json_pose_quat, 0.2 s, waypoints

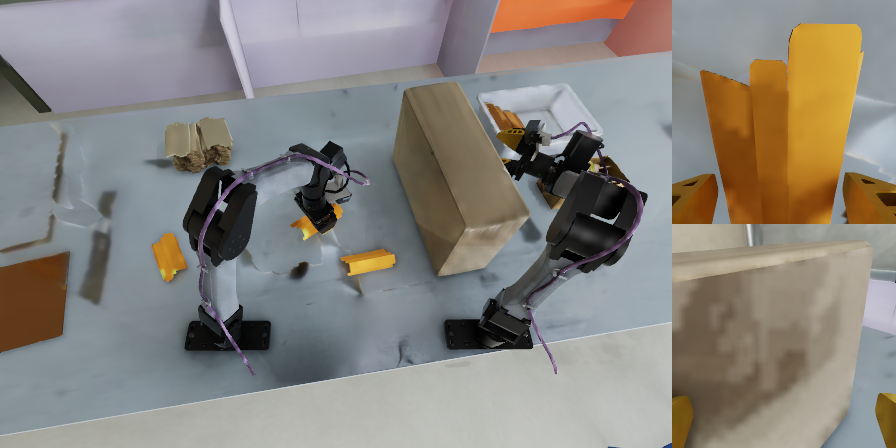R 413 -348 206, 56 83 -5, 83 -56 -3, 92. L 298 103 64, 4 1 -100, -81 -58 -3, 61. Camera -189 40 879, 50 1 -87, 0 -100 -1
{"right": {"position": [0.413, -0.348, 0.206], "rotation": [0.330, -0.647, -0.330, -0.603], "gripper": 0.092}, "left": {"position": [0.298, 0.103, 0.064], "rotation": [0.010, -0.889, 0.458, -0.014], "gripper": 0.061}}

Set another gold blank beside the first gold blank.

{"right": {"position": [0.412, -0.345, 0.208], "rotation": [0.336, -0.644, -0.333, -0.601], "gripper": 0.093}, "left": {"position": [0.293, 0.067, 0.059], "rotation": [0.005, -0.848, 0.530, 0.003], "gripper": 0.060}}
